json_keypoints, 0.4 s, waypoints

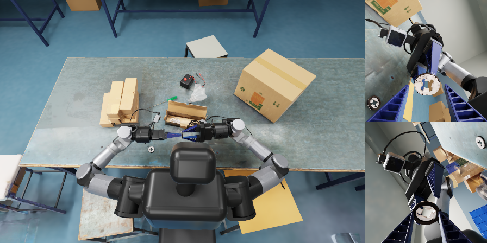R 312 9 192, -6 100 0, -50 -3 -87, 37. L 310 33 194, 7 -100 0, -50 -4 86, 54. Camera -123 -6 1112, 49 2 -87, 2 -100 -2
{"right": {"points": [319.7, -110.9, 192.7, 326.3, 9.8, 217.0, 298.2, 7.9, 167.9]}, "left": {"points": [301.9, 152.9, 194.1, 291.5, 31.9, 226.1, 328.9, 34.5, 162.0]}}

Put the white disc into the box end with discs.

{"right": {"points": [319.4, -110.7, 192.7, 323.4, 9.8, 212.3, 300.6, 8.3, 172.4]}, "left": {"points": [301.4, 149.4, 194.2, 291.1, 28.5, 226.0, 328.1, 31.0, 162.5]}}
